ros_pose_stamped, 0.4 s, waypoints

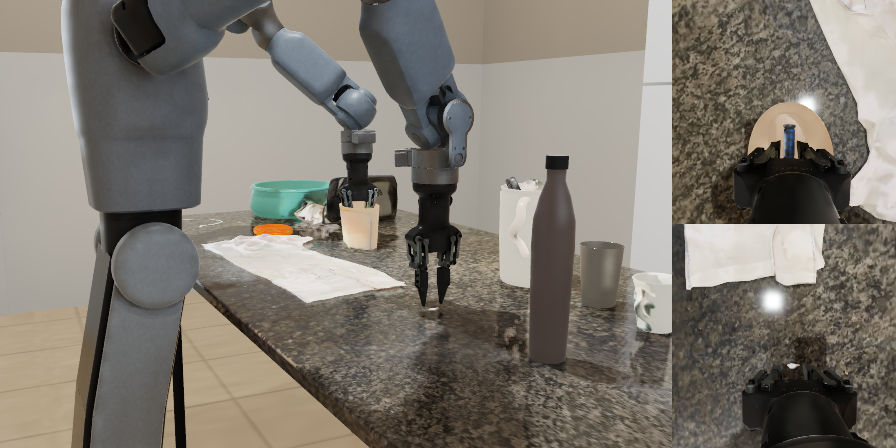R 391 -351 19, -1 -1 -100, 100 1 -1, 32. L 530 156 28, -3 -12 -99, -97 23 0, 25. Camera -231 -1257 331, 44 88 -17, 90 -44 0
right_pose: {position: {x: 0.3915, y: -0.3508, z: 0.0194}, orientation: {x: 0.703, y: 0.711, z: -0.004, w: 0.000}}
right_gripper: {position: 0.0315}
left_pose: {position: {x: 0.5297, y: 0.1558, z: 0.0282}, orientation: {x: 0.619, y: -0.783, z: 0.039, w: 0.049}}
left_gripper: {position: 0.0252}

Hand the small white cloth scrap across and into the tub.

right_pose: {position: {x: 0.3932, y: -0.3506, z: 0.0111}, orientation: {x: 0.704, y: 0.711, z: -0.003, w: 0.000}}
right_gripper: {position: 0.0308}
left_pose: {position: {x: 0.5296, y: 0.1559, z: 0.0280}, orientation: {x: 0.620, y: -0.782, z: 0.039, w: 0.049}}
left_gripper: {position: 0.0245}
